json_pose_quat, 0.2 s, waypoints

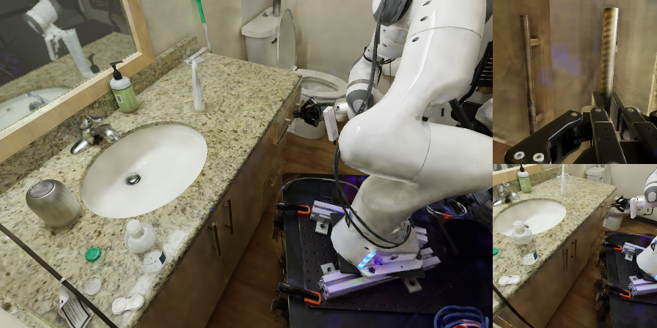R 593 116 -82, 34 86 -38, 15 35 93, 13. Camera -356 276 608, 68 4 -73, 6 -100 0
{"arm": {"position": [0.593, 0.116, -0.082], "rotation": [0.101, 0.157, 0.816, 0.548], "gripper": 0.013}}

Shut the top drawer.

{"arm": {"position": [0.610, 0.139, -0.081], "rotation": [0.115, 0.163, 0.803, 0.562], "gripper": 0.000}}
